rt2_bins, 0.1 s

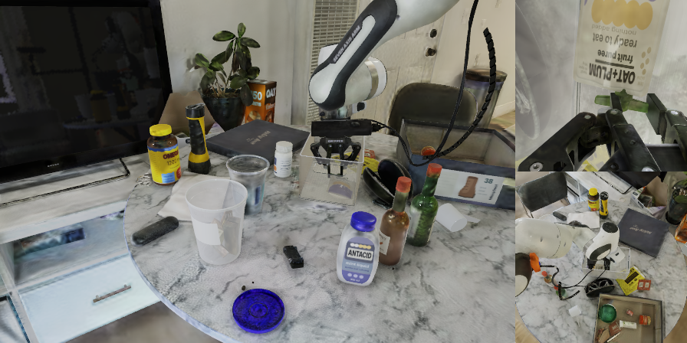R 659 -105 27, -9 -6 -99, 78 62 -11, 30. Camera 149 607 458, 69 -57 -45, -64 -77 0

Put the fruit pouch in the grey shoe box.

0 127 128 132 128 128 128 254
